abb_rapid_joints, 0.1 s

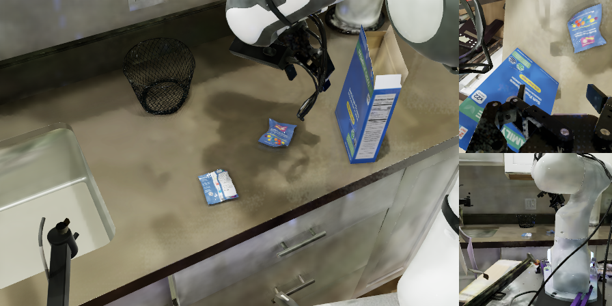R joints 29 8 -14 -121 -22 117 83, 515 56 165, -8 -40 -91, 81 51 -29, 88. Camera -243 352 824, 66 -11 -74, -16 -99 0
MoveAbsJ [28.7,7.6,-13.8,-121.3,-21.8,116.7,83.3], vmax, fine, tool0;
g_MoveTo 88.2;

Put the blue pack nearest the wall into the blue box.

MoveAbsJ [24.8,11.2,-12.8,-121.0,-10.2,123.1,65.4], vmax, fine, tool0;
g_MoveTo 88.4;
